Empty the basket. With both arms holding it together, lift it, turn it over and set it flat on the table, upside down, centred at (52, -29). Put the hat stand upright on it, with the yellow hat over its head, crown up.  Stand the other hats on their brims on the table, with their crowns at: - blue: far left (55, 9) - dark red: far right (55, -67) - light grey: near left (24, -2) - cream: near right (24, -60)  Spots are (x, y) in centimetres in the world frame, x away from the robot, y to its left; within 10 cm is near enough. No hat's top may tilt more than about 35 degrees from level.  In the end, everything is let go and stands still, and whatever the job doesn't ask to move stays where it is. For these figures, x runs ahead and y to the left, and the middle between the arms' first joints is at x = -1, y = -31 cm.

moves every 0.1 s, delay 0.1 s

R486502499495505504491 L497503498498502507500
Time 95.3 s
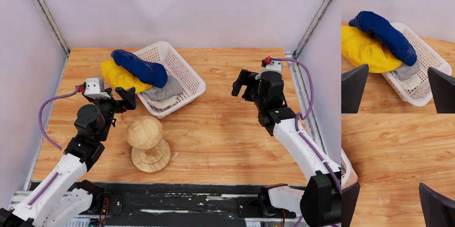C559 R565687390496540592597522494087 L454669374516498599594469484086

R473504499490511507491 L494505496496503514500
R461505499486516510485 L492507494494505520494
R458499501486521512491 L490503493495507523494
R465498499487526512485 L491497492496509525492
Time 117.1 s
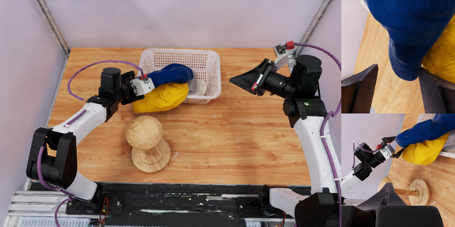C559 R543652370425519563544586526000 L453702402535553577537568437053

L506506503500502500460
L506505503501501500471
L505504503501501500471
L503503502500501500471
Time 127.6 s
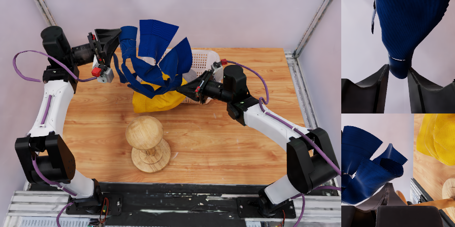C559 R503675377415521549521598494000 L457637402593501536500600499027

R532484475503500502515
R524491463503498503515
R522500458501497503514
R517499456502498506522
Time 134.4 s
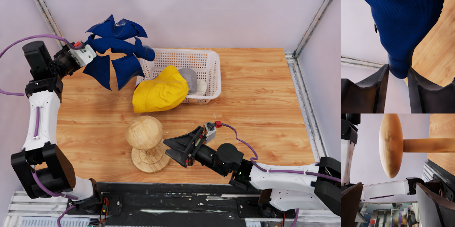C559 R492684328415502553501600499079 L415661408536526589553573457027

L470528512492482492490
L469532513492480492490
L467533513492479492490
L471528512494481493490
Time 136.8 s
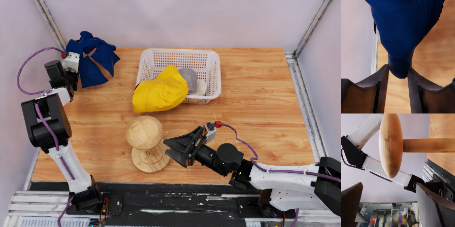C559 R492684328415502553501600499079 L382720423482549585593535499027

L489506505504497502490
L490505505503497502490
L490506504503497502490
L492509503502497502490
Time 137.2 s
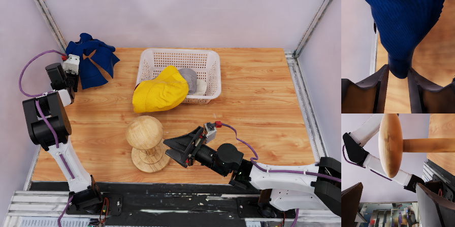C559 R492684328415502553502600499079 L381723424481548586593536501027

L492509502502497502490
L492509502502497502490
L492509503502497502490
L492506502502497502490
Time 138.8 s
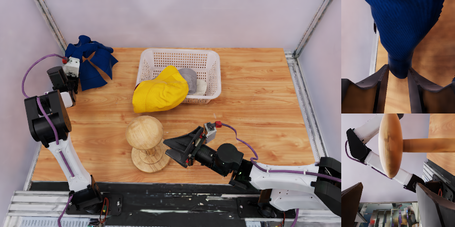C559 R492684328415502553502600499079 L379727425478546586593538504027

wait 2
R490499506 L501500500499501499526
R480499512 L501500500499501499526
R470496517 L500500500499500500525
R466484521502500504500
R465472522504500507500
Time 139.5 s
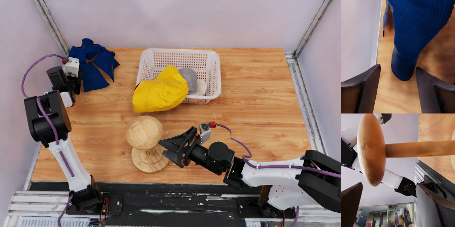C559 R487691330416509553508600496079 L378727424478546586593538504051

R465471522504500508500
R475475515503500507500 L504494487
R485479509503499506500 L508487474
R494480504503499505500 L508486473
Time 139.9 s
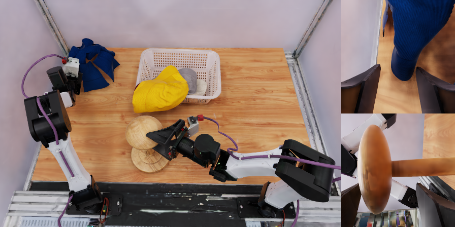C559 R478688336416507553506600497079 L379728423478547586593537504052

R496480503502500505460 L508473469
R496481503502500505460 L507464470504501501500
R496484503502500504460 L507472472
R498498502500500499460 L512475471503500495500
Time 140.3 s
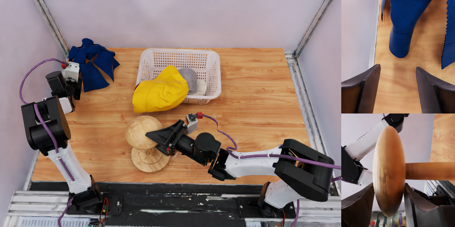C559 R477684336415501553501600499042 L381723414477547585593537504052

R498498502500500499460 L518478472504500490500
R499498502500500499460 L527482466504500482509
L531479465506499477509
L534477467507499473512
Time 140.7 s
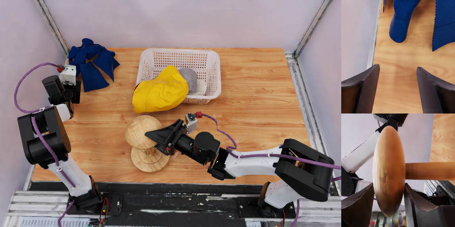C559 R477684337415502553501600499042 L385717405479546586595529507057

L536480468506499471506
L538484467504499469509
L539487466503499468506
L539488465502499467509
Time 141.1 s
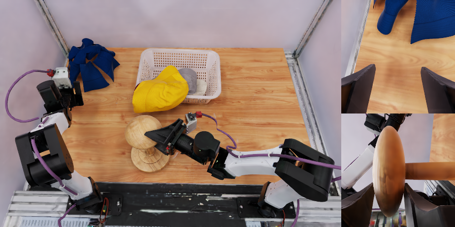C559 R477684337415502553502600499042 L393710396487543589599505512068

L540489465502499467506
L538490467501500469509
L535493470500500472506
L531495474499501475505
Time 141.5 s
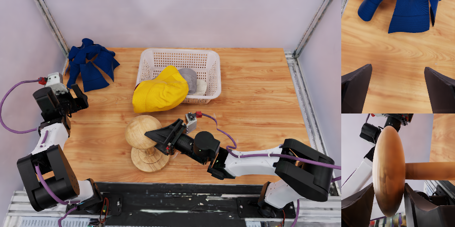C559 R477684337415502553502600499042 L402704387495541591596478515078

L523500481498501482500
L521502483497502484506
L519503485497502487505
L518503484497502488500
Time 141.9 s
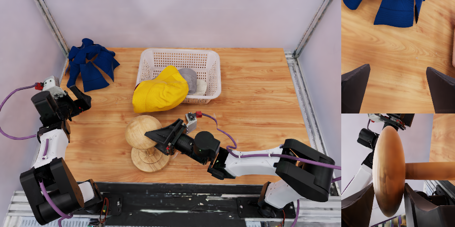C559 R477684337415502552502600499042 L407701383501540592591462516083

L516502485498502489500
L515501486498502490500
L514502487498502490500
L514502487498502491500
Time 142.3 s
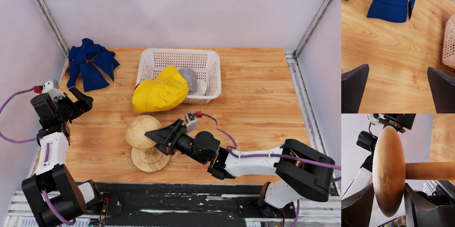C559 R477684337415502552502600499042 L410700380504540591587454517085

L513503488498502492500
L511504490498502494500
L509505492498502495500
L508506493498503496500
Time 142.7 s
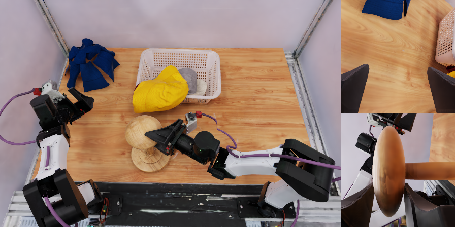C559 R477684337415502552502600499042 L412699379505540591585450517085

L507506493499503497500
L507505494499503498500
L507505494499503498500
L506503496
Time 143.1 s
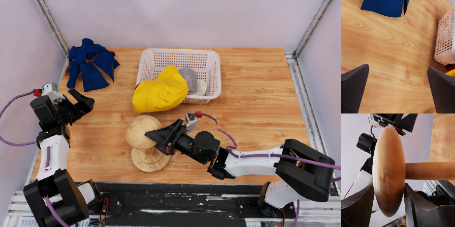C559 R477684337415502552502600499042 L412700378507541591584448517085

L504501497
L502501498
hold
hold
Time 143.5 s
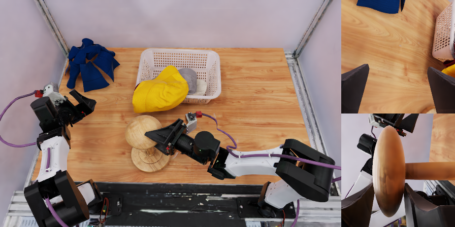C559 R477684337415502552502600499042 L414700377509541591583447515085

hold
hold
R503488500
R505477501
R519474504500502501490
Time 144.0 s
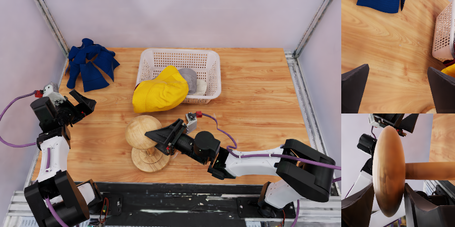C559 R477684336415503553503600499042 L414700377509541591583447515085

R531472508500504502490
R530472508501504504490
R535474507502504507490
R537475505503504508490
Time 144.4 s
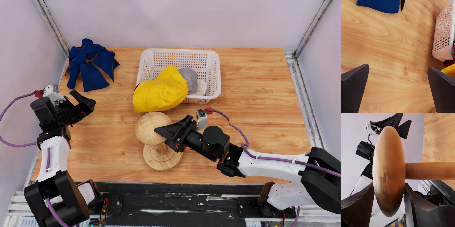C559 R486682340418511557510599496042 L414700377509541591583447515085

R539476504504503510490
R542476506504504510490
R542476506505504509490
R539475505505503509490
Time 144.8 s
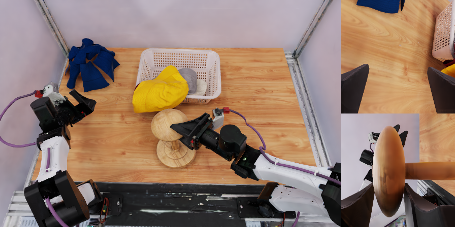C559 R500682343422511562510599494042 L414700377509541591583447515085

R539475504505503509490 L508501499499499495500
R539476504505502509490 L517502497499498490500
R537476502506501509490 L523502495499498486500
R537476502506501509490 L527501495499497483500
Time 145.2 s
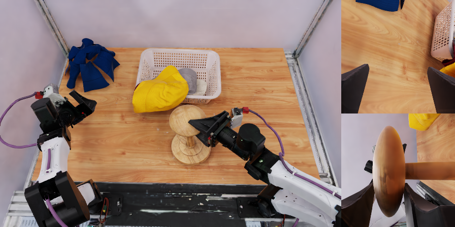C559 R515682347428512569509599492042 L415701376510541590581444517085

R536476502507501508490 L528499497499497482500
R534476501507500508490 L528498499500497482500
R534476501508499507490 L527497499500496482500
R534475500508498507490 L527496500500496481500
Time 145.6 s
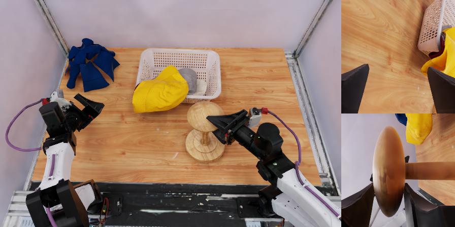C559 R529682350434511575506599490042 L424703373516542589570432520085

R532476499508498506490 L525494500500496482500
R531479498509497506490 L528495500500496480500
R529483497510496505490 L532495499499495477500
R518489495510493504490 L537496498498495475500
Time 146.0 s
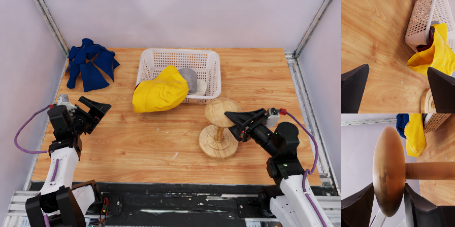C559 R544682353441511580503599489042 L432704371522541589556421523085

R507493494510492503490 L538495498497495474500
R497499493510492502490 L536494499497494474500
R494504493509491502490 L535493500497493473500
R495502495507494502490 L537494502497493475500
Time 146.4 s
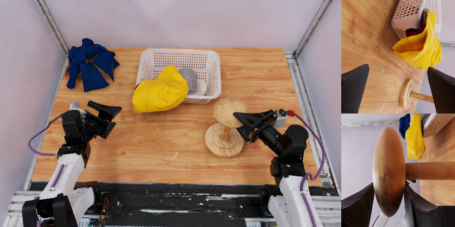C559 R549683353440506580501600493042 L445706368530540586536411529085

R496499496504495502490 L537493505498493478500
R496496498503496502490 L526491507500494484500
R497498499501497503490 L521493511501493489500
R497498499501497503490 L516494513502493494500
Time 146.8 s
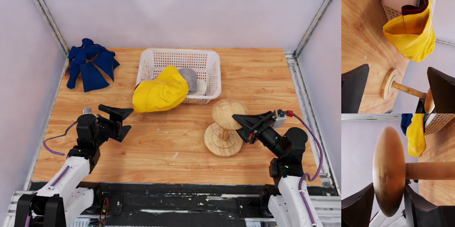C559 R549683352438503578502600497042 L457706367537539584518408534085

R497498499501497502490 L518495512503494496500
R497497498501498502490 L517495511503496498500
R498498498 L511493511504495498500
R498498498 L509493511504495499500
